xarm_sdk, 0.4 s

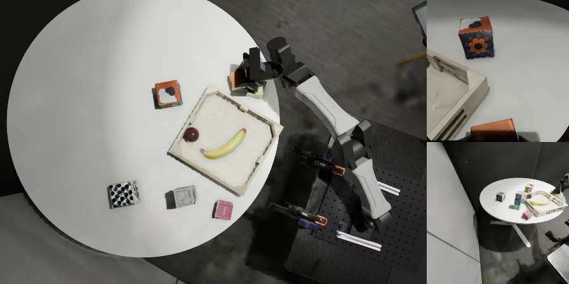R 575 -285 49, 82 33 -48, 37 -93 -1, 55. Camera 551 -2 1073, 3 -4 -100, -93 -36 -1
arm.set_servo_cartesian([574.6, -284.7, 48.6, -179.3, -61.6, 21.0])
arm.set_gripper_position(633)

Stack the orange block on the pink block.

arm.set_servo_cartesian([576.8, -285.0, 70.4, -182.4, -62.6, 23.7])
arm.set_gripper_position(168)
